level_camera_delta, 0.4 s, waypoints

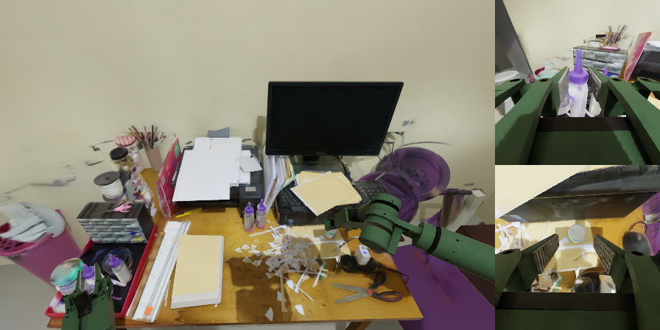R 321 712 519, 1 89 45, 100 0 -3, 59. L -441 642 320, -52 21 83, 85 0 53, 31. Base. Camera 802, 0 63 78, 100 0 0

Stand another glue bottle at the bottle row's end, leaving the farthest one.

R500500500500500500501 L540439481501502500495 B500500500
